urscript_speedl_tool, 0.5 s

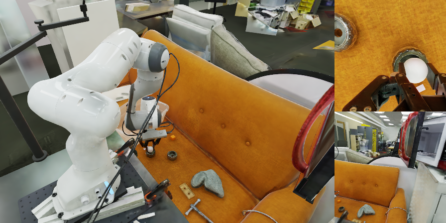R -103 978 852, -2 99 -14, -96 -5 -27, 35. Camera 1030, 0 63 78, 100 0 0

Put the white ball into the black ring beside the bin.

speedl(in_tool([0.000, 0.001, 0.001, 0.00, 0.00, 0.00]), a=5)
rq_move(255)
